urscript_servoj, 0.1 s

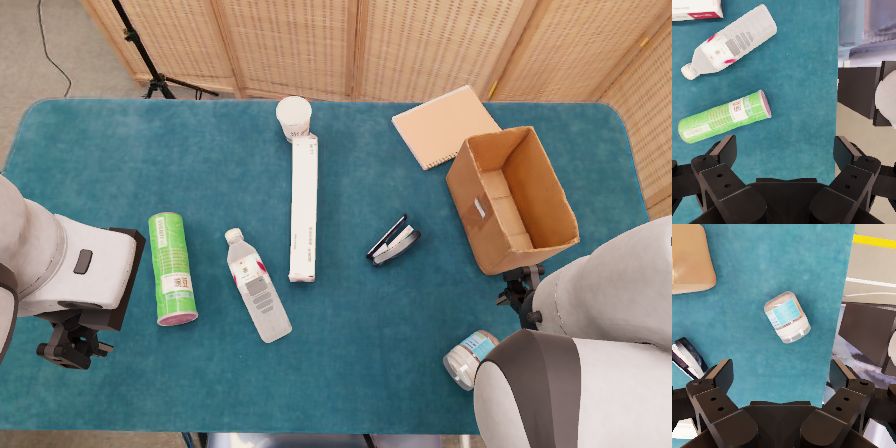R joints 1 -38 -2 -160 -1 122 35, 329 -252 255, 0 1 -100, -99 -17 0, 85. L joints 0 -40 -1 -154 0 111 45, 319 248 297, -4 2 -100, -100 1 4, 85. Camera 236 -28 823, 38 3 -92, 7 -100 0
servoj([0.0189, -0.6634, -0.0360, -2.7861, -0.0131, 2.1223, 0.6184]) # right
rq_move(0) # right
servoj([-0.0002, -0.7062, -0.0147, -2.6931, 0.0070, 1.9453, 0.7780]) # left
rq_move(0) # left

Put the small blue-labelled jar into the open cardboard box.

servoj([0.0493, -0.5180, -0.1081, -2.8982, -0.0749, 2.3797, 0.3861]) # right
